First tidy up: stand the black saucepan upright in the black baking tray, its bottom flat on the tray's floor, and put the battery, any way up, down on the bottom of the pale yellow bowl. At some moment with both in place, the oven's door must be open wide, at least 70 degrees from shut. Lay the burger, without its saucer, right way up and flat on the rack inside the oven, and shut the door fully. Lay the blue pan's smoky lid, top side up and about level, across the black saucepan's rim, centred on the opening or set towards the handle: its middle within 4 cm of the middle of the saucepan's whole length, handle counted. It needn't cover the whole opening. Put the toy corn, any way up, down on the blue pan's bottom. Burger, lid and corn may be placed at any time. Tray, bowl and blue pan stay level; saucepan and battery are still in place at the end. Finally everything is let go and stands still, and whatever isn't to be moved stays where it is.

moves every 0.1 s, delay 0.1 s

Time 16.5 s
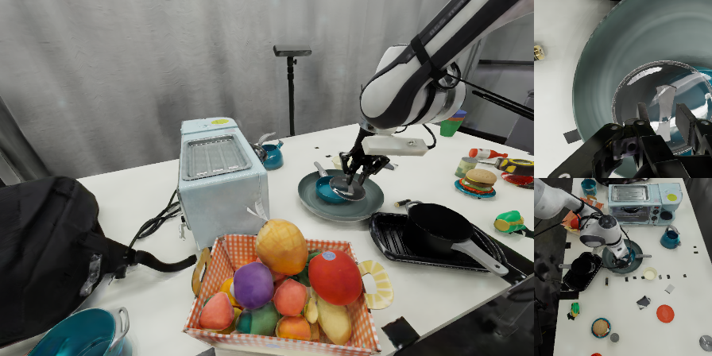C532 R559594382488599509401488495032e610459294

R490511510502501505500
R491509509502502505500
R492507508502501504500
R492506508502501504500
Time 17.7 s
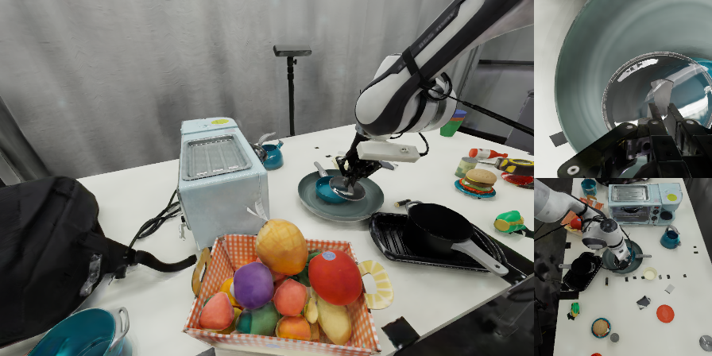C532 R557597385484598511401484497012e610463296

R501499499500500500488
R501499498500500500488
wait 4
R503490497
R505480495
R512465486499503499490
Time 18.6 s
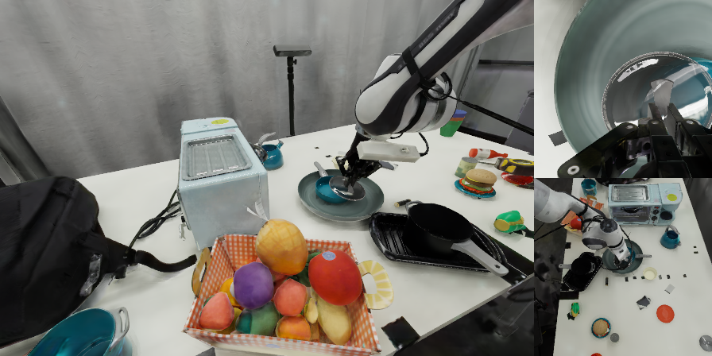C532 R557597385483598511401484496012e610462296

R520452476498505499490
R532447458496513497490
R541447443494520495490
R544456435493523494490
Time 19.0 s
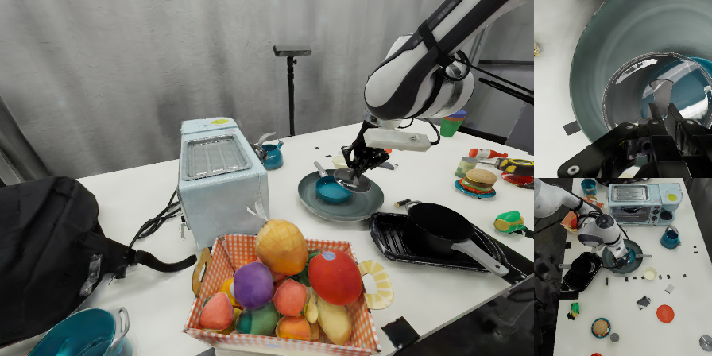C532 R560587382484598512401483502009e612454291

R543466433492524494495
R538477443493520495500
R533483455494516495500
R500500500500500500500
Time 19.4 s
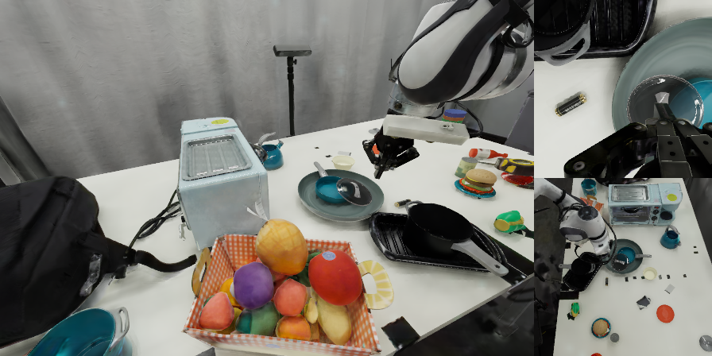C532 R568579366489599509404487523000e615441281

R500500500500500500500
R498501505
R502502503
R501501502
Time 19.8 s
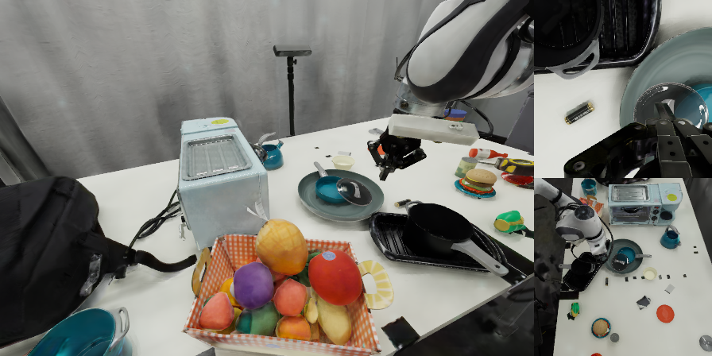C532 R569578364488599509404487524000e616439279

R500501502
R498502510
R496504518
R494507527502497502500
R492511533504494504500
R492513531505491505532
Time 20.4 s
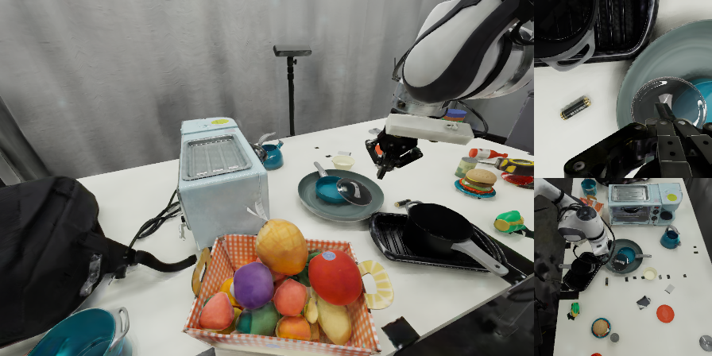C532 R568579368487599510404485523000e616441281

R492514528506491505532
R491514525506490506529
R490514523507490506520
R490514520506491506511
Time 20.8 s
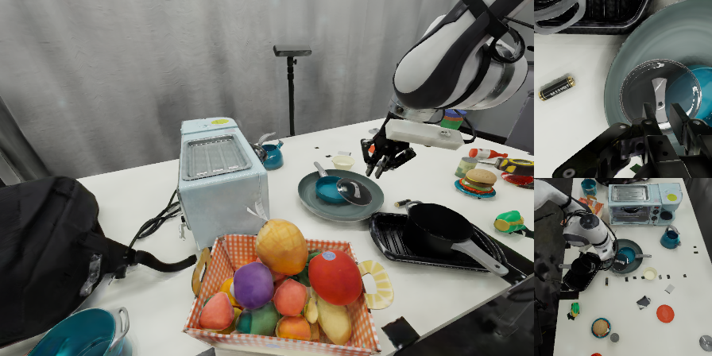C532 R567582375481597514403479512026e617445287

R492514518505492505500
R493511513503495503500
R494507510502497502500
R495503507
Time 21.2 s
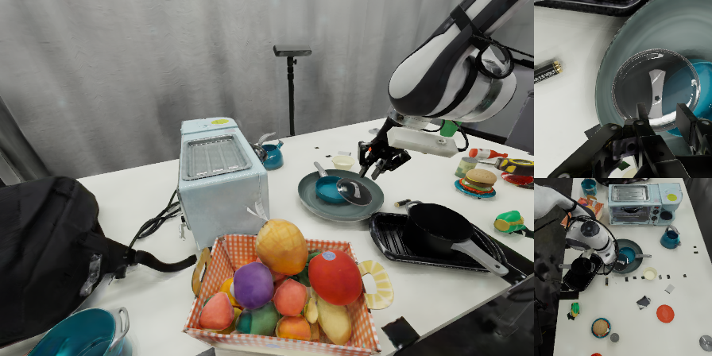C532 R566586379476595517403475504033e619447292

R495501505
R496501504
R497501504
R498502503
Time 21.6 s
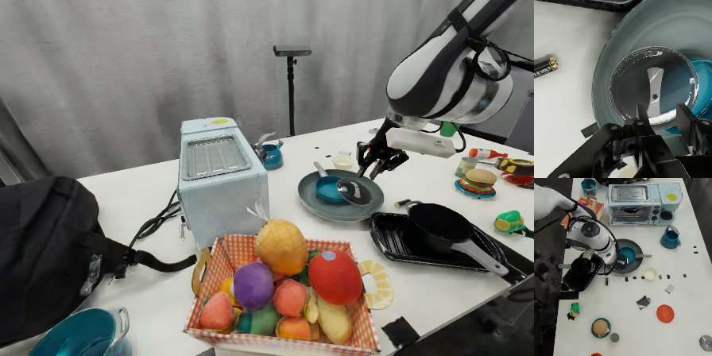C532 R565586379475595518403474503033e619448293

R499502502
R499502501
hold
hold
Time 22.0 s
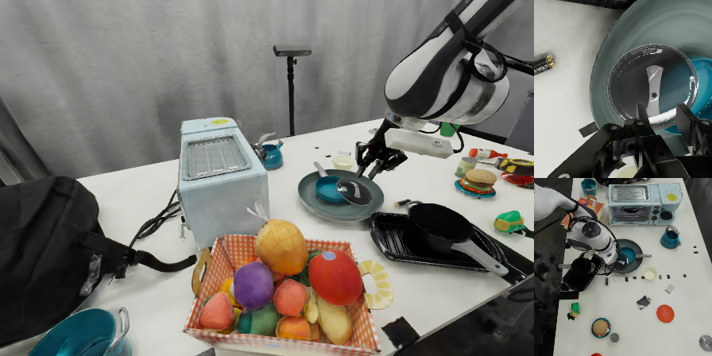C532 R565586380475595518404474503033e618449294

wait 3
R499507499
R497514499502500501500
R495522501
R493528503503501501500
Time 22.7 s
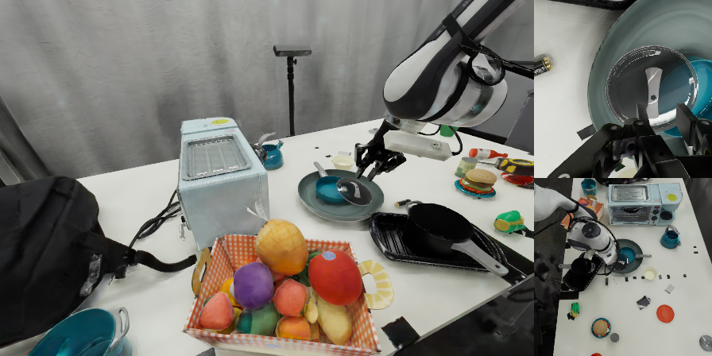C532 R564588380474595518404473503033e618450294

R494526505
R494523506
R495517506
R495512506
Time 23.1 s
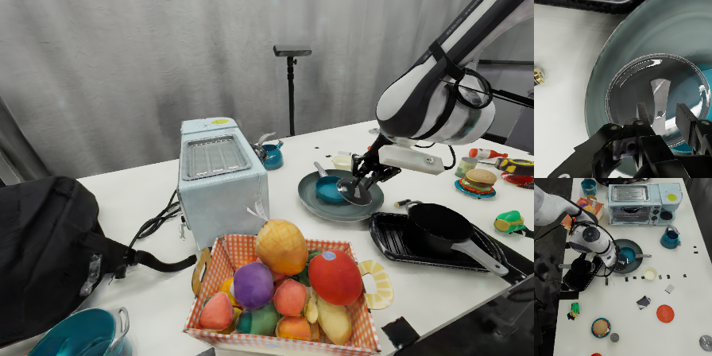C532 R563595380474594520404473503033e616455297

R496508505
R497505504
R498503503
R498502502
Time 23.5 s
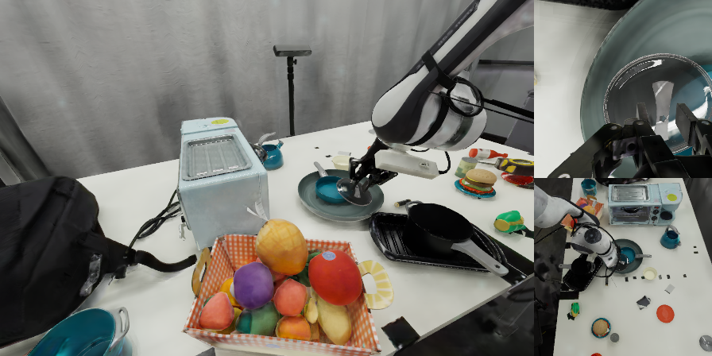C532 R562598381474594520404472504033e616458299

R499501501
hold
hold
hold
R500500500500500500468
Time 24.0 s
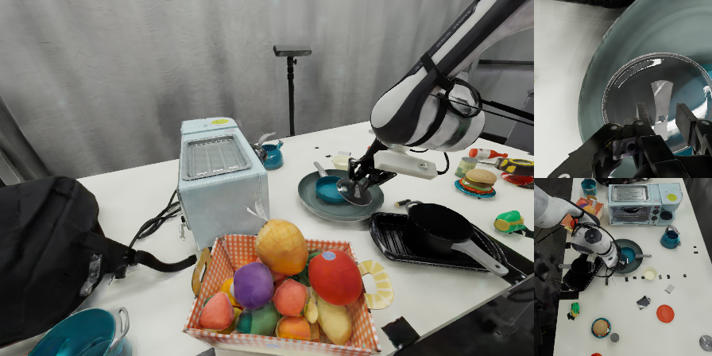C532 R562598381474594521404472503033e615459299

R500500500500500500468
R500500500500500500471
R500500500500500500480
R500500500500500500488
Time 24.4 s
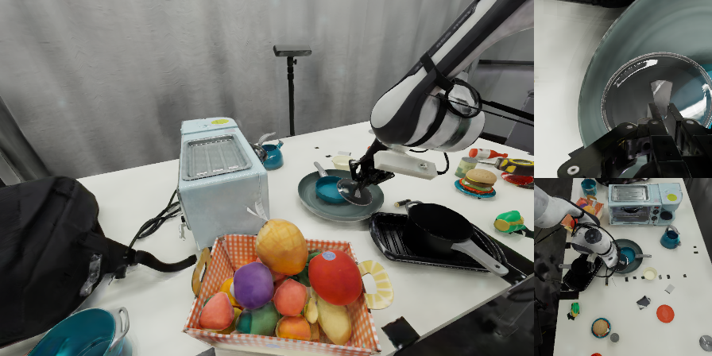C532 R562598381474594521404472503012e615459299

R500500500500500500488
R500500500500500500488
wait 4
R503490498
R506481496
R513462487498502499490
R520445477496505498490
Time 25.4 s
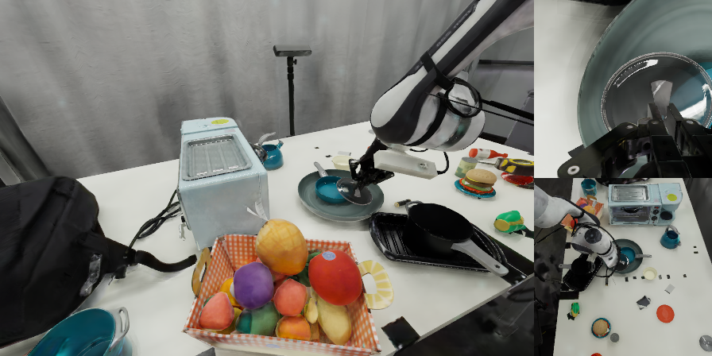C532 R561597382473594521404472503012e616457298

R532436457492512494490
R540433438488518492490
R546443420485523490490
R551454409483526488490
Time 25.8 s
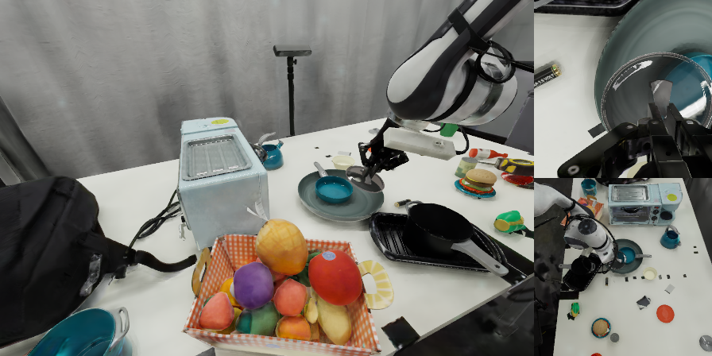C532 R567583377479596520404476514012e617446288

R552470410483525489490
R551481416484524489490
R544490431487520492490
R537493445490516493490
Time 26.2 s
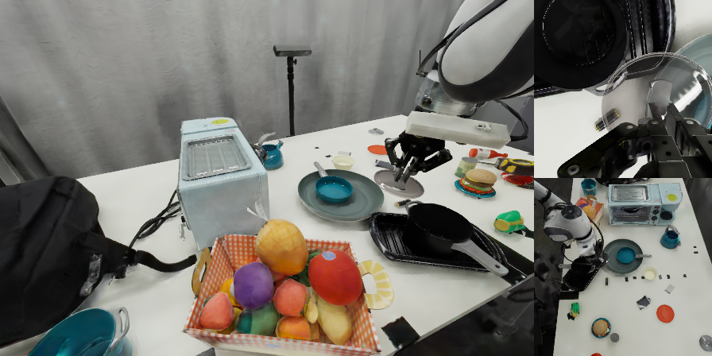C532 R577575355492599511408488538012e619433272

R531496454492513494490
R528498458492511495490
R525503460493510496490
R523507462493510496490
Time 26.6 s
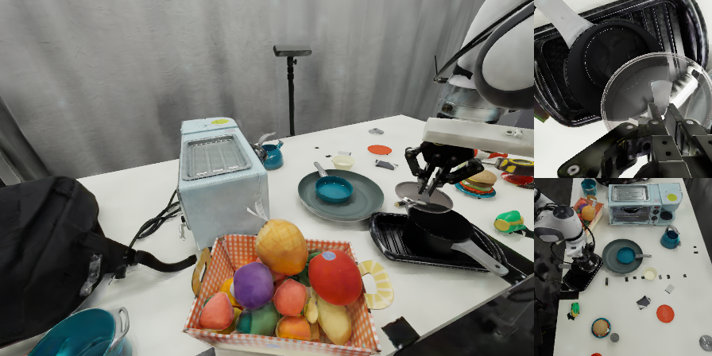C532 R584576344497600505413495549012e622430268

R518510471495507497490
R513511479496506498490
R508510486497504499490
R505510491498504499490
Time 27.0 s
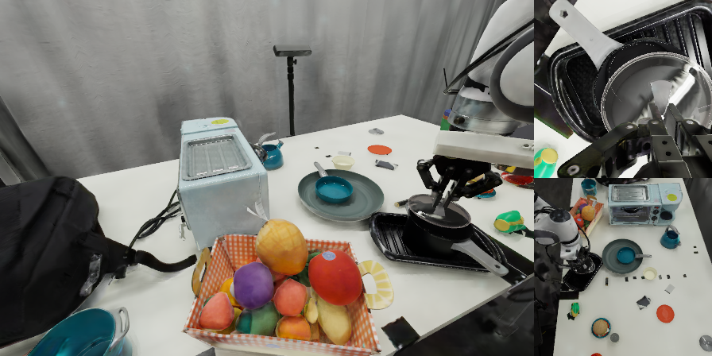C532 R588580337500600501415499553012e621429267

R504509495499503499490
R504507497
R503504499
R502501499
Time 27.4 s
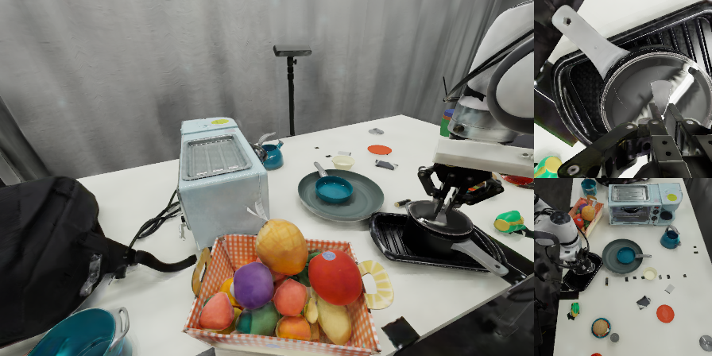C532 R589583336501600500416500554012e620431267

hold
hold
hold
hold
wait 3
